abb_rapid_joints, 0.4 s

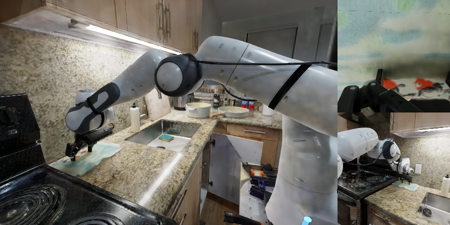R joints 1 65 1 -59 1 142 -2, 848 19 9, 30 2 -95, -7 100 0, 88. Camera 167 438 392, 41 -88 -24, -91 -42 -2
MoveAbsJ [0.7,64.5,0.7,-59.3,1.5,142.0,-2.3], vmax, fine, tool0;
g_MoveTo 87.6;

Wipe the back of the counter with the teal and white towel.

MoveAbsJ [-4.4,63.4,1.4,-62.3,1.5,141.3,-6.4], vmax, fine, tool0;
